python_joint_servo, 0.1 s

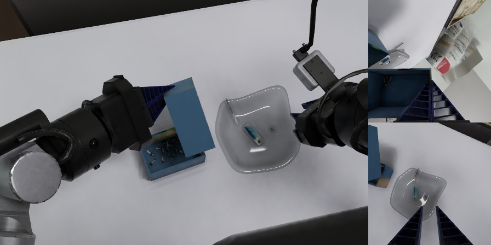R joints -9 -43 9 -134 -41 86 -79, 351 -211 140, 47 24 -85, 46 -89 0, 26. L joints -16 19 -11 -99 71 53 5, 430 -2 155, 46 -78 -42, 80 16 58, 3. Camera 142 36 872, 30 -7 -95, -21 -98 0
right.servo_j([-0.155, -0.744, 0.152, -2.335, -0.708, 1.505, -1.377])
right.gripper.move(0.026)
left.servo_j([-0.273, 0.334, -0.189, -1.725, 1.235, 0.930, 0.093])
left.gripper.move(0.003)

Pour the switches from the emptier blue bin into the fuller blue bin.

left.servo_j([-0.178, 0.294, -0.130, -1.681, 1.401, 0.863, 0.260])
left.gripper.move(0.000)
